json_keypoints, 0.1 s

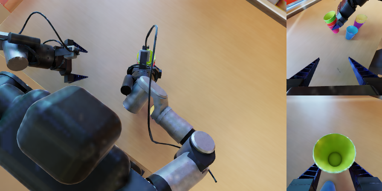R 398 45 86, 54 33 -78, 53 -85 1, 69. L 242 230 152, 47 -57 -67, -77 -64 0, 103. Camera 143 -139 1253, 12 10 -99, 61 -80 0
{"right": {"points": [333.9, 5.1, 178.5, 374.7, 82.7, 85.2, 422.2, 7.0, 85.8]}, "left": {"points": [184.6, 298.3, 232.3, 194.3, 190.7, 151.6, 288.8, 269.3, 151.8]}}

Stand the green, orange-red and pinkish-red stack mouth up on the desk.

{"right": {"points": [329.4, 11.8, 168.4, 369.5, 95.8, 83.0, 419.8, 34.9, 83.3]}, "left": {"points": [184.6, 298.3, 232.3, 194.4, 190.7, 151.7, 288.9, 269.4, 151.8]}}
